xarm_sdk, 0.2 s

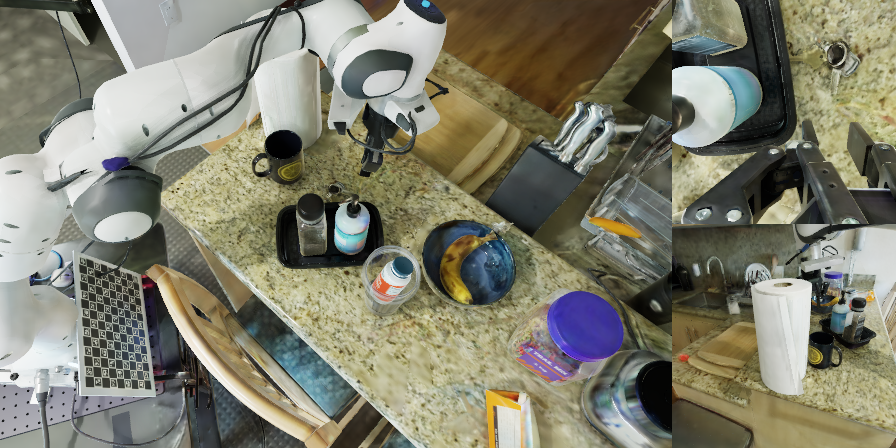R 681 109 129, -20 -5 -98, 38 92 -13, 28. Camera 460 -380 887, 15 44 -89, 96 -27 2
arm.set_servo_cartesian([681.4, 108.6, 129.5, -172.6, -9.6, 156.4])
arm.set_gripper_position(275)

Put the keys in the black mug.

arm.set_servo_cartesian([678.4, 118.0, 119.5, -173.2, -10.1, 153.5])
arm.set_gripper_position(274)
